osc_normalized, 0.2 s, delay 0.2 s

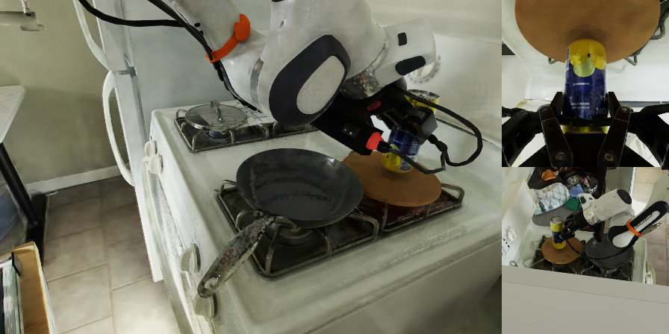R 741 -151 141, 75 -15 -65, 20 98 -1, 57. Camera 226 -367 353, 51 67 -53, 81 -59 3

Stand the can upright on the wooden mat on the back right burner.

[-0.004, 0.000, -0.011, 0.005, 0.003, -0.003, -1.00]
